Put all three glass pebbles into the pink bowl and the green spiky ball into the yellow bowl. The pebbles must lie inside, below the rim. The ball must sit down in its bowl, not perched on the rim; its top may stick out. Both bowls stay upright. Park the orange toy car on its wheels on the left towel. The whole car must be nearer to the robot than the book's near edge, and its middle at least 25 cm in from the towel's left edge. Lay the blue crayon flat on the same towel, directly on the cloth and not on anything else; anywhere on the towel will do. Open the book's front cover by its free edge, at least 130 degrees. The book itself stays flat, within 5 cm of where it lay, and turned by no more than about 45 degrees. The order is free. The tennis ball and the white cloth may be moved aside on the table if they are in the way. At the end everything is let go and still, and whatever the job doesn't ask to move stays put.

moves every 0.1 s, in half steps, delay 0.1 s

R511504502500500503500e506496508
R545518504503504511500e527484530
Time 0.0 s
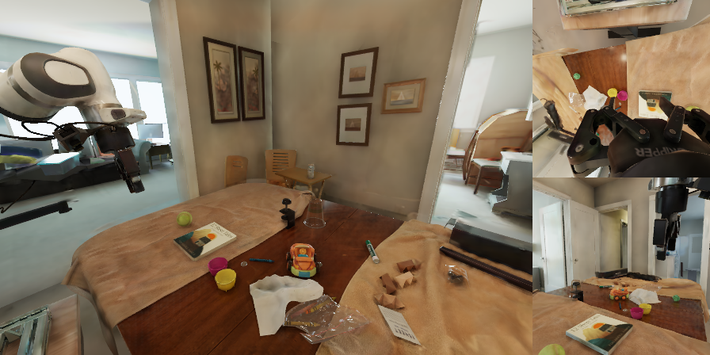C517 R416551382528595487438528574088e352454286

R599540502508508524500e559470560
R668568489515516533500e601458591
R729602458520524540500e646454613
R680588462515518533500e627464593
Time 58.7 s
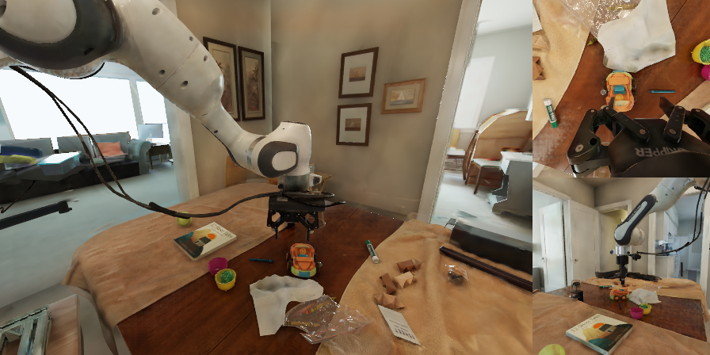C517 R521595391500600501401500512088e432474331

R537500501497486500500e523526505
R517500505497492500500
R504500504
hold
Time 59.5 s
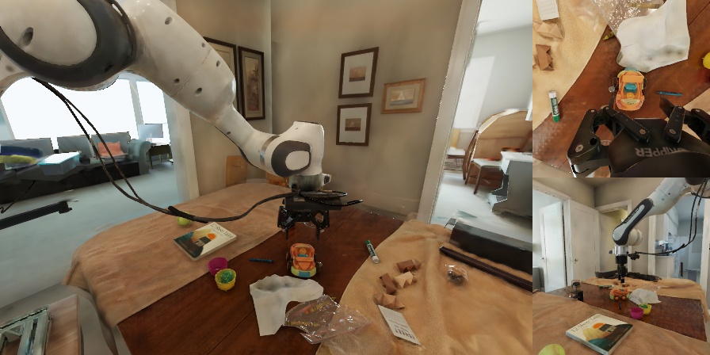C517 R527595391500600501400499504088e436478332

R503500497
hold
hold
hold
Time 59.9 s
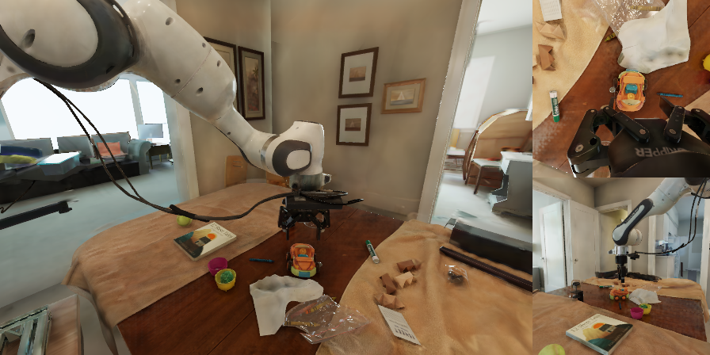C517 R527595391500600500400500503088e436478332

hold
R506514503500510500500
R512530505500516500500
R510558504500514500500
R510582504500510500500
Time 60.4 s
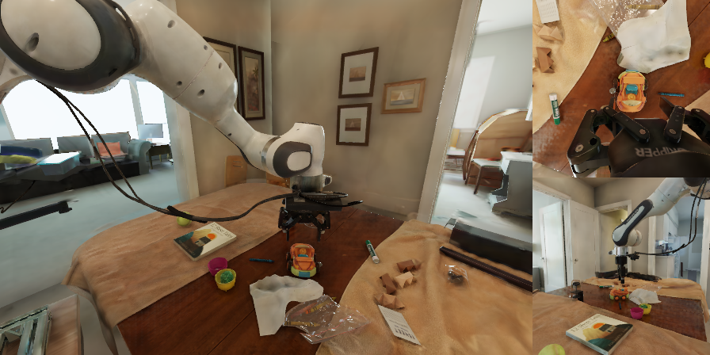C517 R527597391499600499400499507088e437479332

R510590504
R514574505
R514552505503502494500
R516524504503502494460
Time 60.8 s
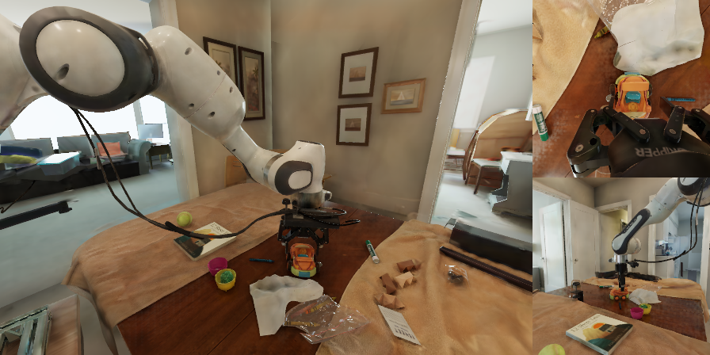C517 R526609391497600499401497510088e441485334

R516508504501502493460
R514498502501502493460
R513498501501502493460
R510500501501502496460
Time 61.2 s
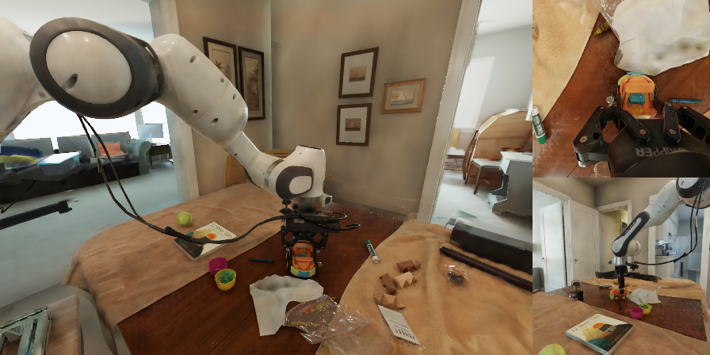C517 R527611391497600499401497510066e442486334

R510500501501502496460
R508500500501502496460
R506500500
hold
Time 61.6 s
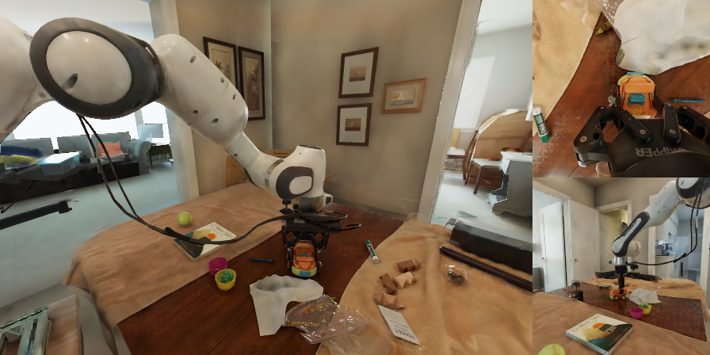C517 R528610391499600500401499510066e442487334

hold
R497502500
R496486499
R496472499
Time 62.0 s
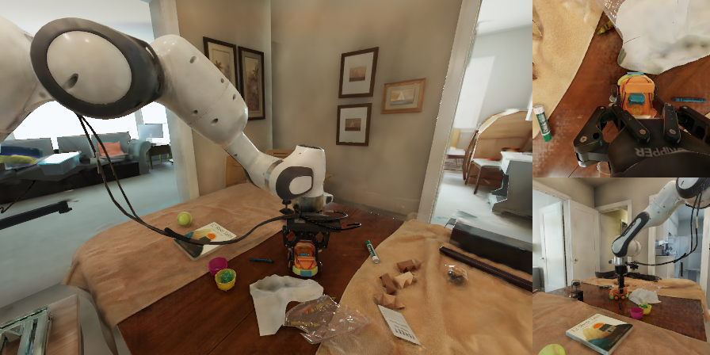C517 R529610391500600500401500511066e442486335

R496440499
R496406499
R491380498
R486366495
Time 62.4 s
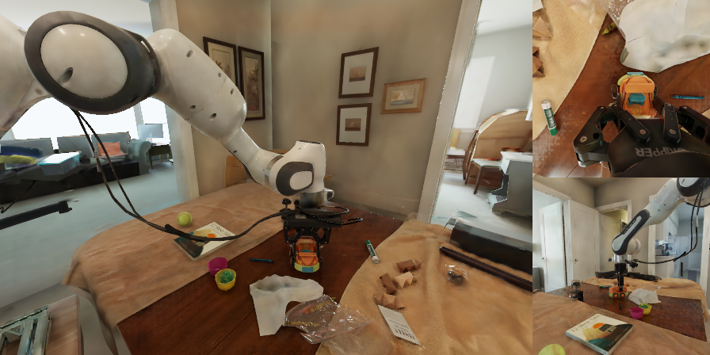C517 R531603392502600501401502511066e440484334

R481396494
R480432492497500506490
R479468494499500507490
R479488494499500507490
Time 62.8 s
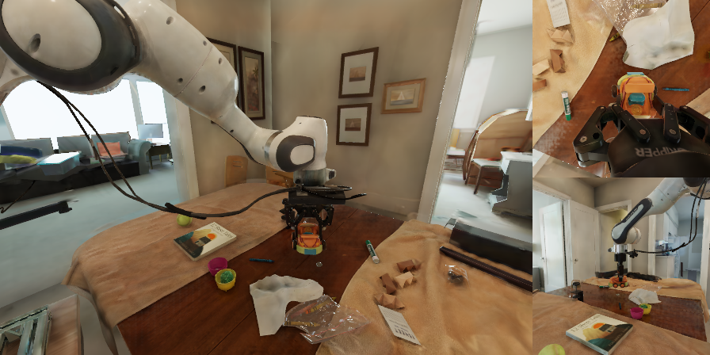C517 R531592392503600500401503510066e437479332

R479492494499500507490
R480492495499500507490
R483490498
R487488499
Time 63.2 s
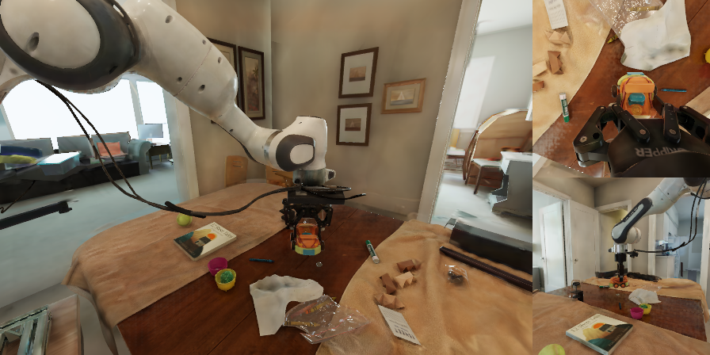C517 R530592391501600499401501511066e436478332

R492488500
R493490502
R496496502
hold
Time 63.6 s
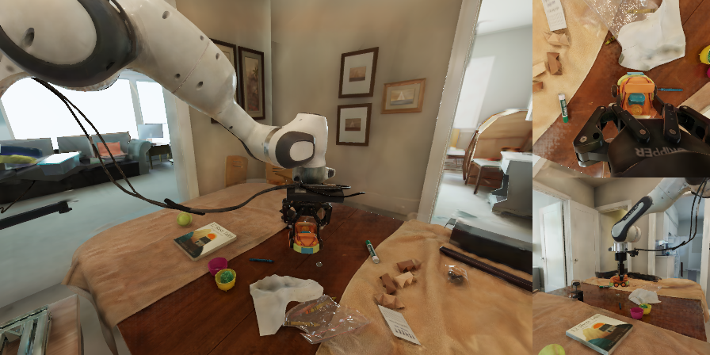C517 R529590391500600499401500511066e436478332

hold
hold
hold
hold
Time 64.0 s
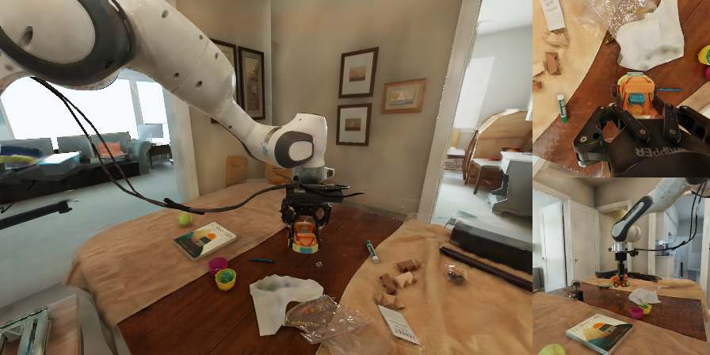C517 R528590391499600499401499511066e436477332

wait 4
R495500506e497498500
R470500527e487490505
R430502552503500500490e472476510
R382502581504500501490e451462515
R333500601e430446517
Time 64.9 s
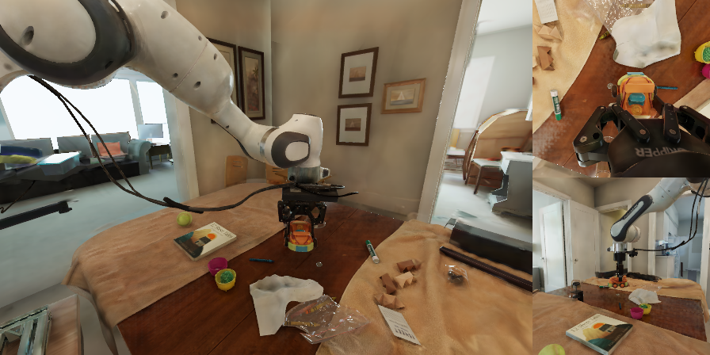C517 R523591395498600500400498509066e434476333

R286500608504504501490e409434516
R248500599e393424510
R220502576501506501490e378418499
R296498535e406436490
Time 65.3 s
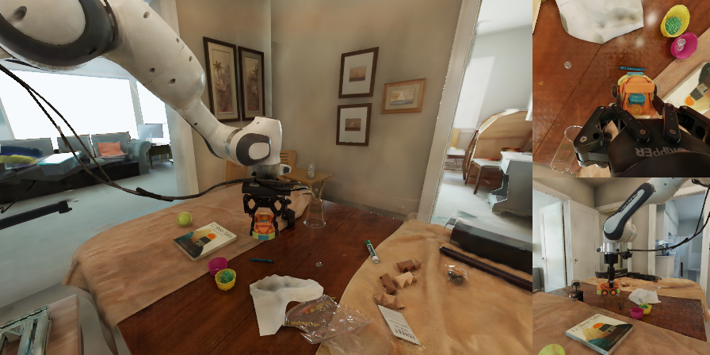C517 R492592414495600503400495507066e424469336

R288498511500506497490e402436480
R276502489500506497490e397436467
R241510471500506497490e384434458
R302506470501506496490e407448463
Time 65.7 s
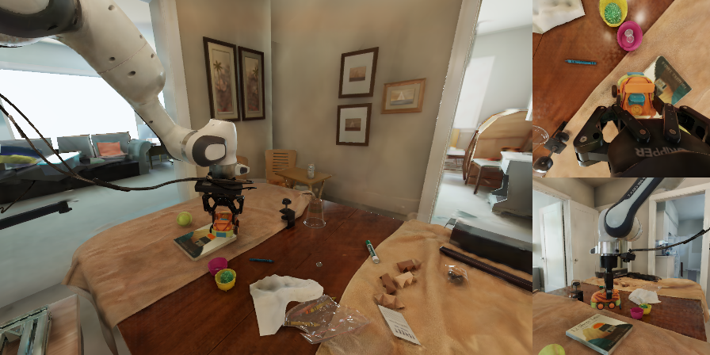C517 R452595419493600502400493506066e409460334

R304504450500506494490e402450453
R313506428500508492490e404454442
R308512407500508492490e401456433
R315514394500508492490e402460426
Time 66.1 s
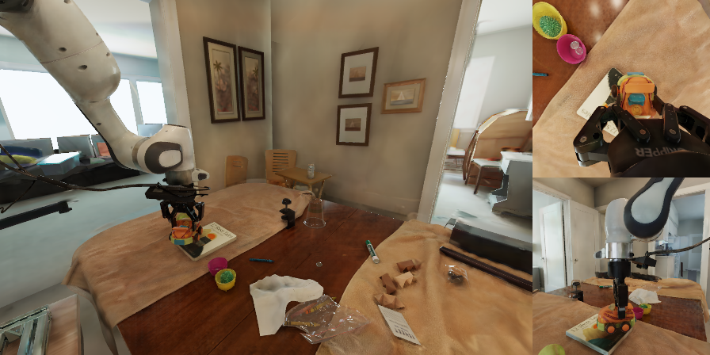C517 R425597413494600500400494506066e397455330

R341510389501508490490e412464421
R383504397502508489490e428472422
R422498417504508490490e443478431
R455494445505508491490e460486446
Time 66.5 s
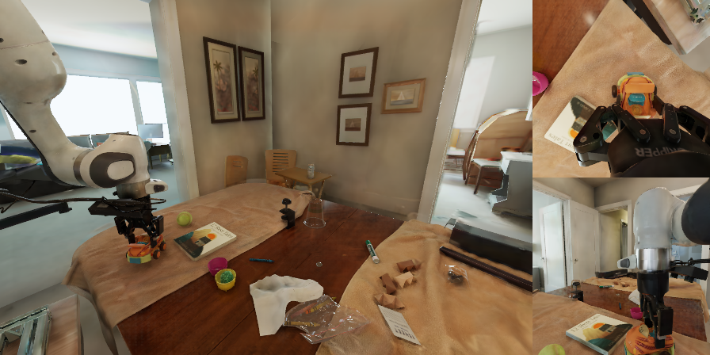C517 R398602395497600497400498507066e385450322

R482490475505508494490e475492466
R498488496506508497490
R505488510506506497490
R503488514506506497490
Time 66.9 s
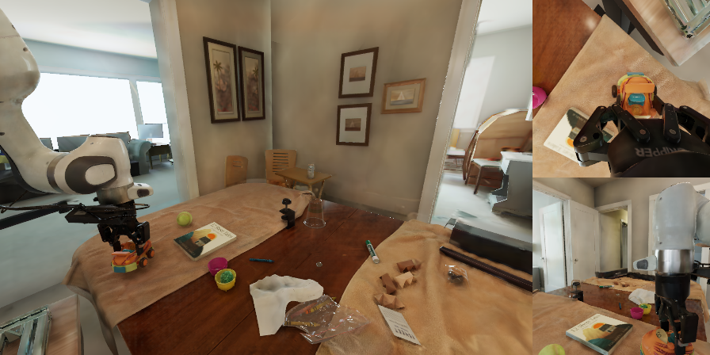C517 R395602390499600497400499508066e382449318

R502490515504504498490
R501490514504504498490
R500492511
R499494510
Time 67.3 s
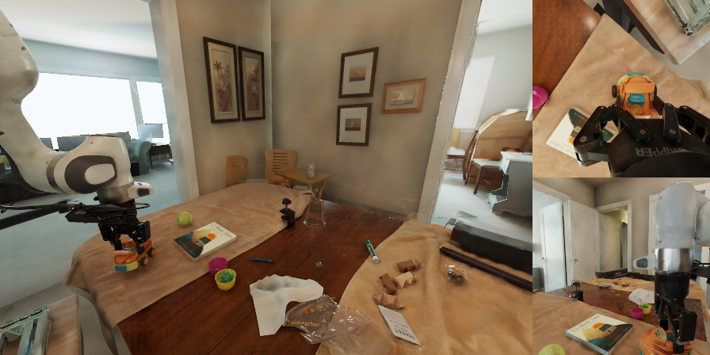C517 R396601391500600499400500510066e382449317

R499496507
R500498503
hold
hold
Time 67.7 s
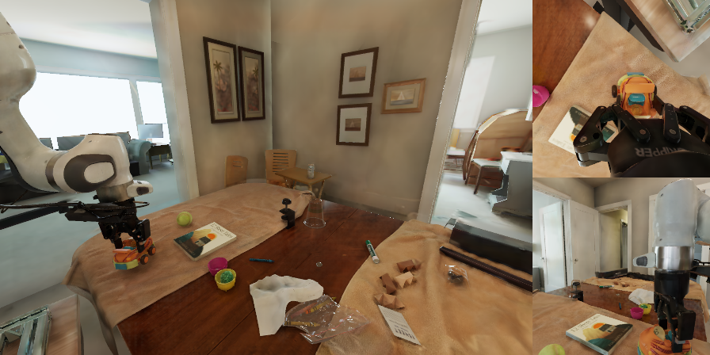C517 R395600392500600500401500510066e381449317

hold
R502528504
R500554506
R500560506
R499558501
R497544500497498503522
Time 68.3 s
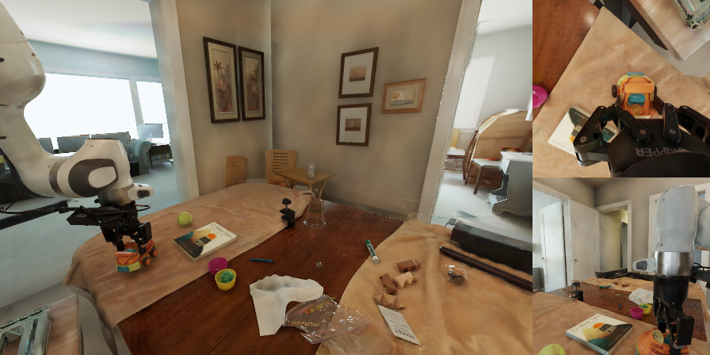C517 R396604392501600500401501511066e383450320

R499528504499498501522
R502516507500498500522
R503512506500498500515
R503512503499498501506
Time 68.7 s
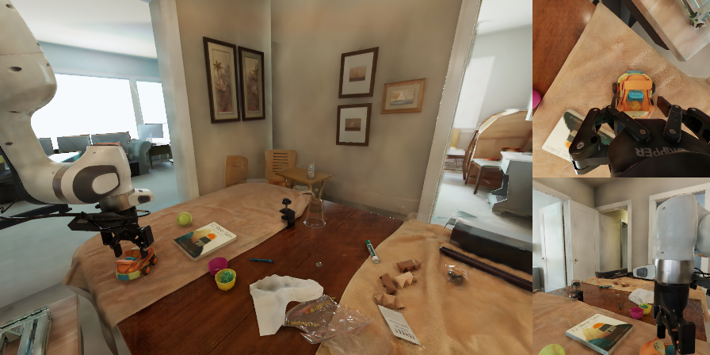C517 R395607392500600501401500511085e386451324

R501512501
R501512501
R503510503
R503508503
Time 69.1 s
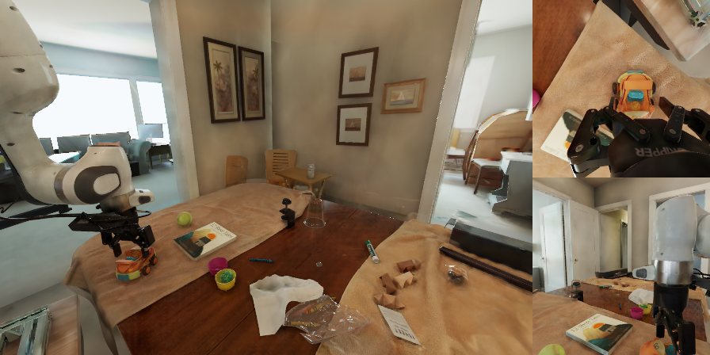C517 R395608392500600500401500510088e386451325

R501504501
hold
hold
R499456499
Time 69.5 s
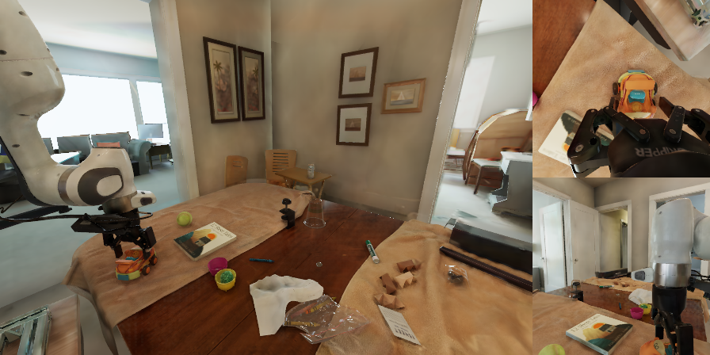C517 R396609392499600500401499510088e387451326

R499414499
R498402493
R495400487
R492426482
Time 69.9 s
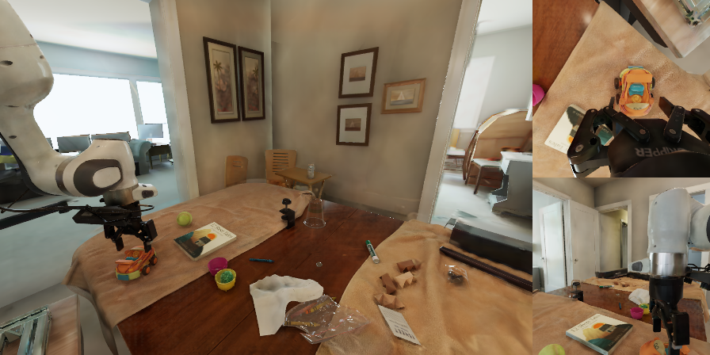C517 R397600394499600501401499511088e383449320

R488456478
R486478476
R485490475
R483494477
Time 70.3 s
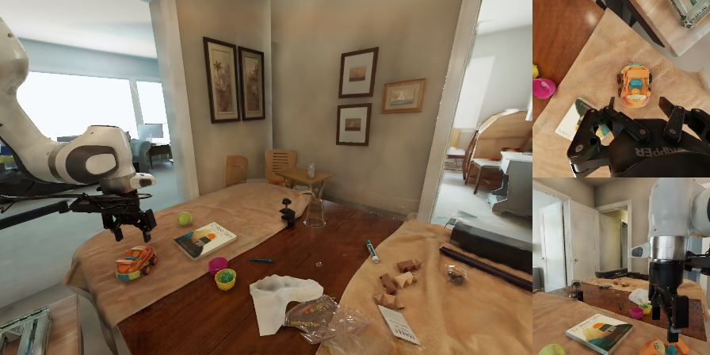C517 R398596394501600501401500510088e379448313

R484492479
R488490483
R492490488
R498492493
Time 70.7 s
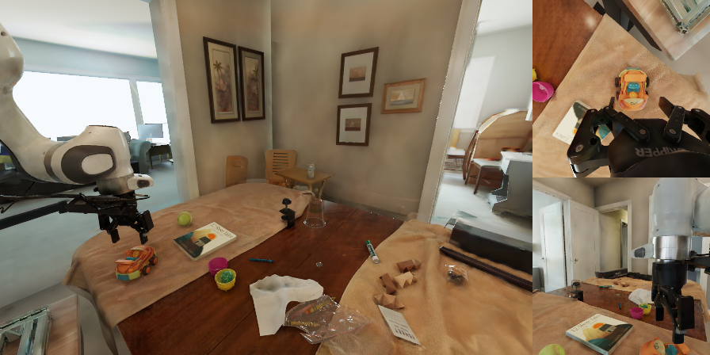C517 R396595392499600500401499510088e378448312

R500496497
hold
hold
R500504503
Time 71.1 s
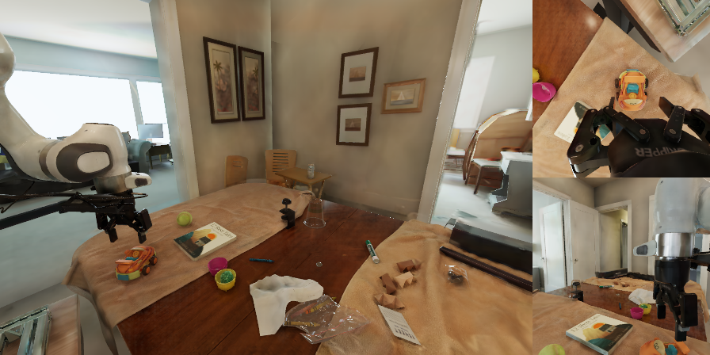C517 R396594391500600500400500510088e377448310

R500504503
R500504503
R500504503
R500504503
R500504503
R500504503
R500504503
R500502503
R500502506
R500500506
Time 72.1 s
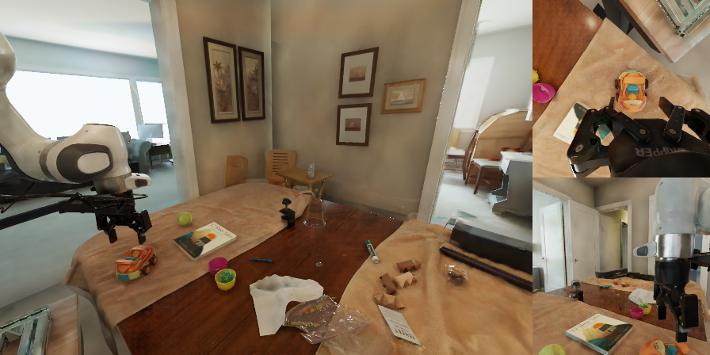C517 R395595391500600499400500510088e377448310

R500500506
R500498506
R502500504
hold
hold
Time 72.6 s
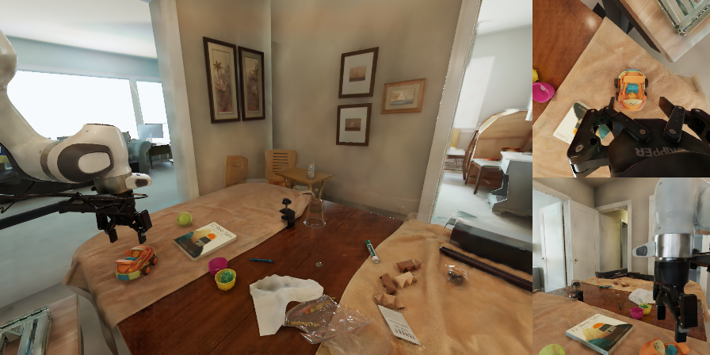C517 R395595392499600500400499510088e378448311

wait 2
R500498508e502500504
R500494530501504501500e509502517
R497490562500506503500e521504536
R495486596500510506500e535510559
R498486626499514507500e549518583
R502488649496516507500e557526604
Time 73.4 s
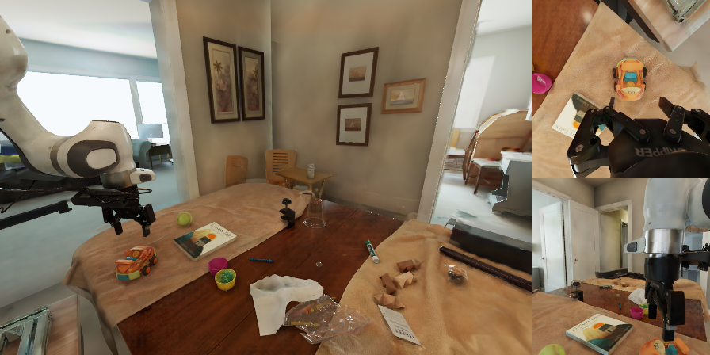C517 R395592403498600503401497513088e381449317

R512494664495520506500e563538621
R522504673492522506500e565550633
R534514676492524503500e562562639
R544524671490526502500e557574642
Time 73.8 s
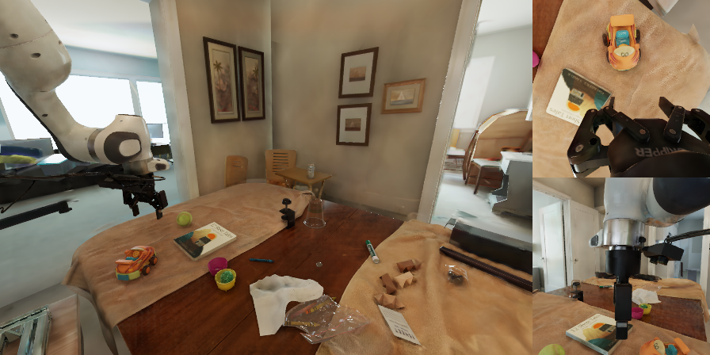C517 R396589424495600505402494521088e387453329

R552534662489526498500e548582637
R554540648488526495500e539586626
R555540629490524491500e530586612
R550538608491520489500e521578595
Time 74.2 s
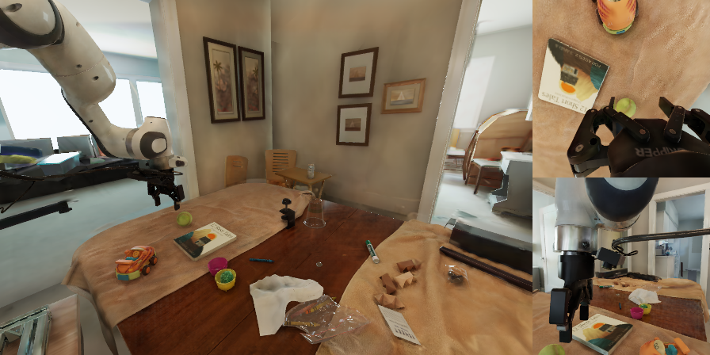C517 R404593450495600503406494534088e395463347

R543532583491518489500e513566574
R531522555493512490500e505548554
R520510532493508493500e500530533
R512502514493504493500
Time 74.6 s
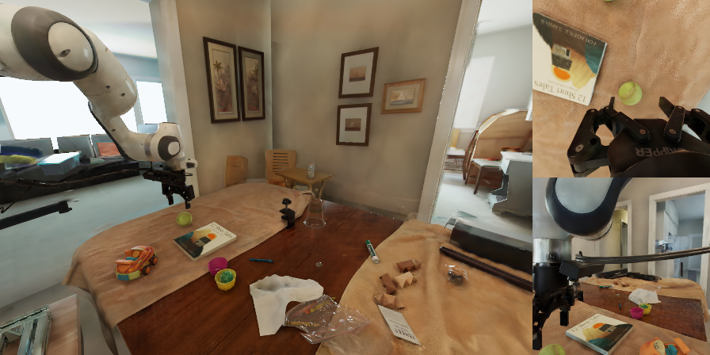C517 R408597460497600503408496540088e397471356

R509496502493504493500
R506494497493502493500
R505496494494502495500
R505496494495502493500
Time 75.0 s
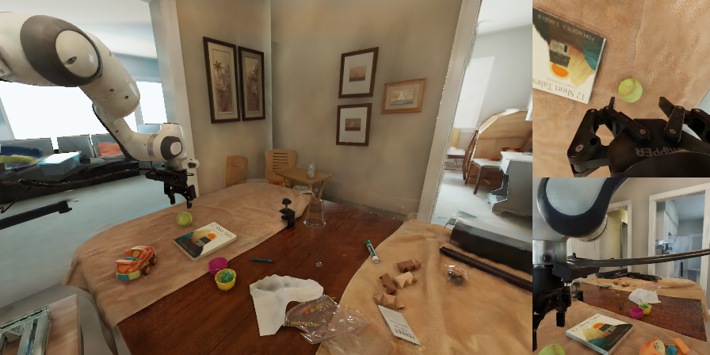C517 R409597461497600501409497540088e397473358

R504498496497502494500
R503498497
hold
hold
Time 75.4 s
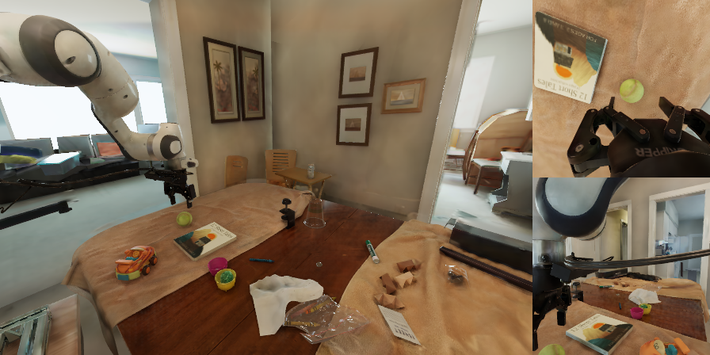C517 R409597461500600500409500541088e397473358

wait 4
R500528500
R501556501
R503584503
R505596510
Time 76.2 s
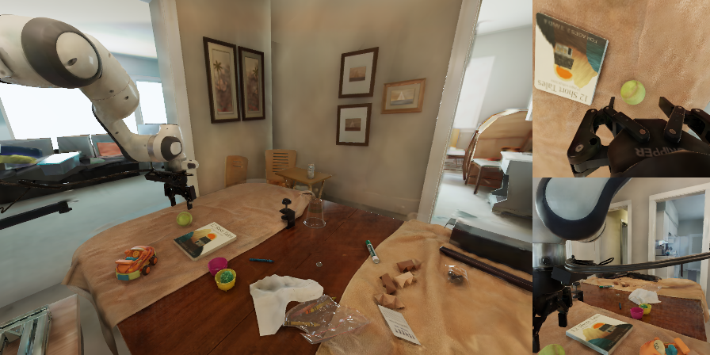C517 R410600460500600499409500541088e397474359

R503580514
R502558518
R501536520
R502518518506500500460
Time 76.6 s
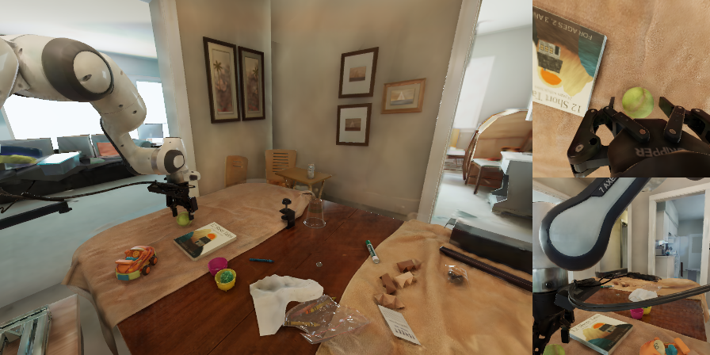C517 R410612459499600497409501541088e398479363

R501510517504500498460
R501506514504500498460
R499506513504500498460
R500506511506500500460
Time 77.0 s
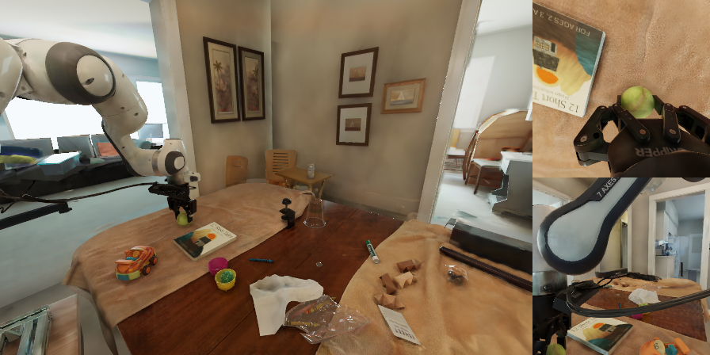C517 R410612460500600498409501541064e398480364

R502506510504502501460
R502506510504502501460
R500506508503500500460
R500506506
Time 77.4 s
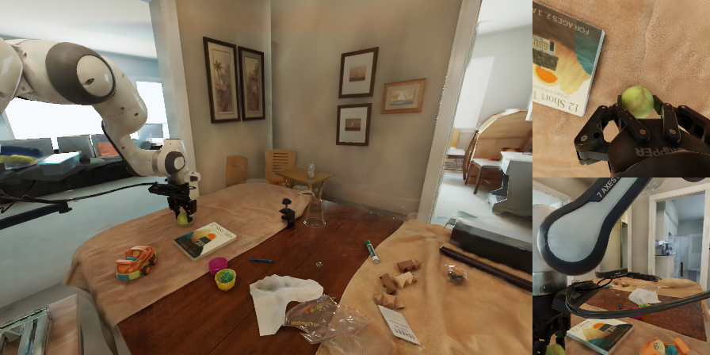C517 R410612461500600499409501541063e398480364

R499506504
R500506503
R499504501
R499490501
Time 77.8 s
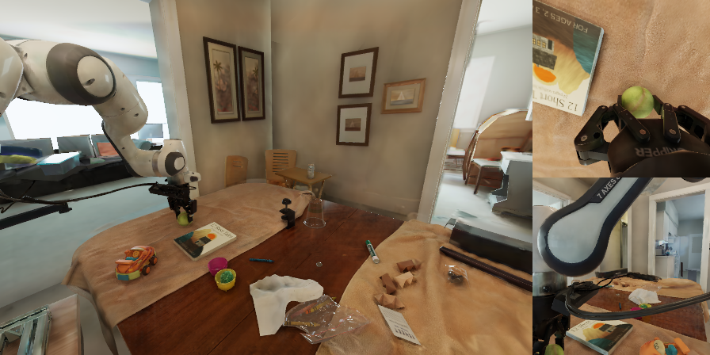C517 R411613461500600499409500541063e398480364

R499474501
R499454501
R499434499
R497438492
R495448485
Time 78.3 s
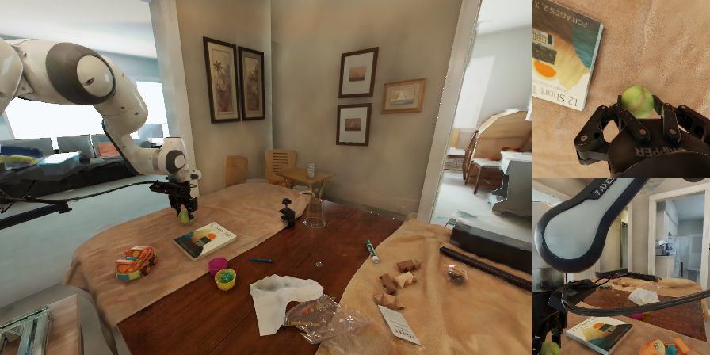C517 R411610464501600502409500541063e398480364

R492460476494500503490
R491470475493500502490
R489474474493500502490
R489474474492500503490
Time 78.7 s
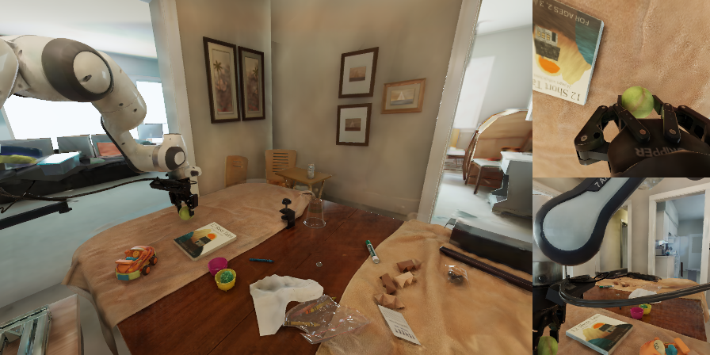C517 R412607465501600502409500541063e398479363

R491476478494500503490
R492480482
R494490486
R495498490
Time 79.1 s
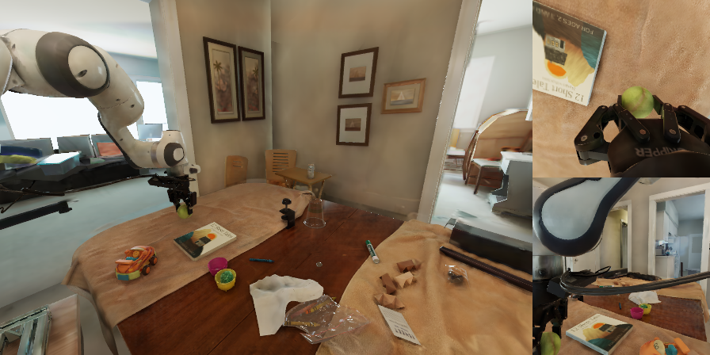C517 R411604462501600500409501542063e397477362

R497504494
R501506499
R503504503
R503502506
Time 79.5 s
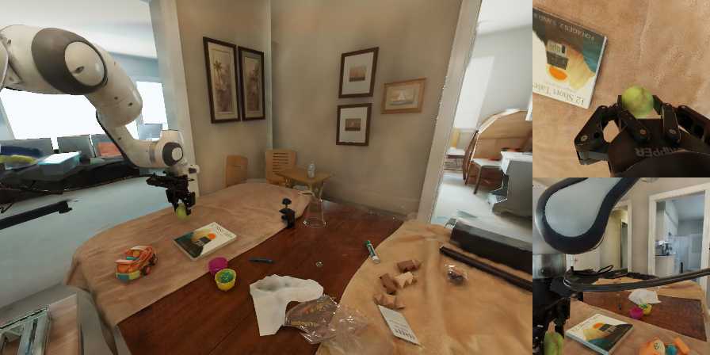C517 R410604461500600499409501542063e397476361

R502502507
R500502506
R499502507
R500502506
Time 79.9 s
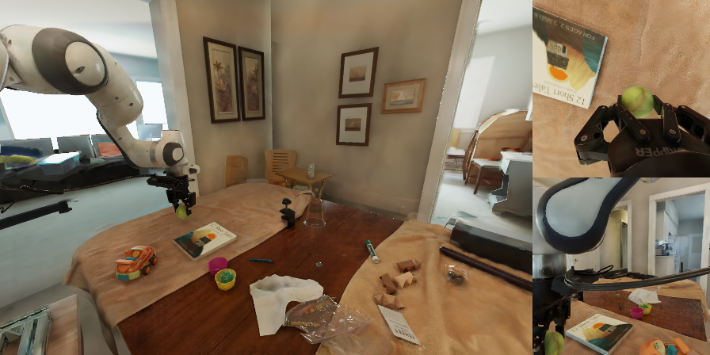C517 R410604461500600499409500542063e398476361

R500502506
R502502507
R502502507
R502502504
R502502504
R500502503
